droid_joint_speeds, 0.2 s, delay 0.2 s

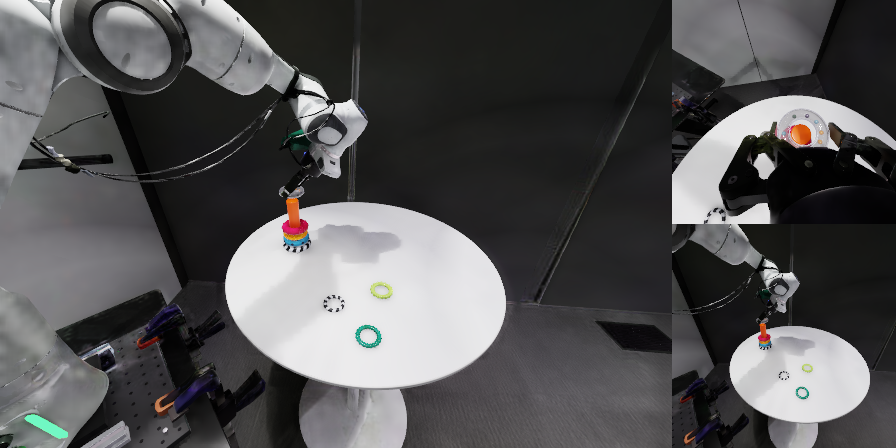R joints -1 38 6 -83 34 99 53, 620 195 224, -34 58 -74, 86 50 0, 86. Camera 198 -488 544, 59 64 -49, 73 -68 0

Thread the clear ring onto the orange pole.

[0.00, 0.07, 0.01, 0.00, 0.00, 0.06, -0.03, 0.47]
